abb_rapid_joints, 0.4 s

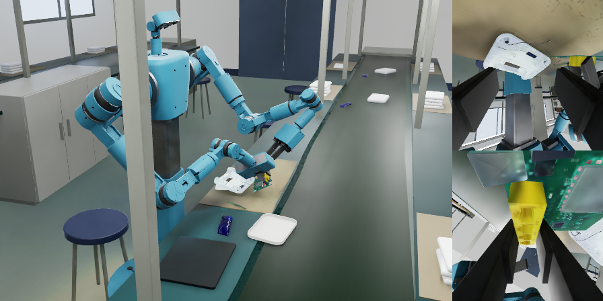R joints 130 -98 24 83 36 -52 -38, 427 129 93, 23 77 -59, -88 -11 -47, 16. L joints -130 -98 93 -76 -48 138 -76, 419 249 138, -54 -49 -69, 61 -79 7, 53. Camera 901 -1678 879, -32 88 -34, 94 34 0
T_ROB_R: MoveAbsJ [130.4,-98.3,23.5,82.9,36.4,-51.6,-37.9], vmax, fine, tool0;
T_ROB_R: g_MoveTo 15.7;
T_ROB_L: MoveAbsJ [-129.5,-98.4,93.0,-76.4,-48.5,138.5,-76.3], vmax, fine, tool0;
T_ROB_L: g_MoveTo 52.9;

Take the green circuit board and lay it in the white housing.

T_ROB_R: MoveAbsJ [124.4,-89.1,17.7,91.6,33.0,-31.3,-55.8], vmax, fine, tool0;
T_ROB_R: g_MoveTo 0.0;
T_ROB_L: MoveAbsJ [-130.5,-97.4,82.4,-63.6,-59.9,135.3,-79.0], vmax, fine, tool0;
T_ROB_L: g_MoveTo 51.5;
